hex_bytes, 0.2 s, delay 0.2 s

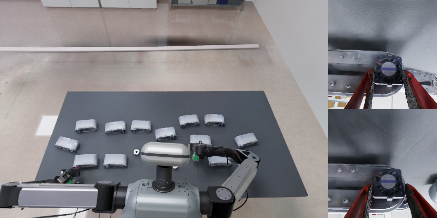R 243 1236 537, -1 87 50, -100 -1 0, 38. L -547 1241 374, -1 78 62, -99 6 -9, 38. Camera 1303, 2 82 57, 100 -2 0

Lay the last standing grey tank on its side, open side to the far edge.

80C80C8218168107E7FFF81980E8117F680F83AFFF
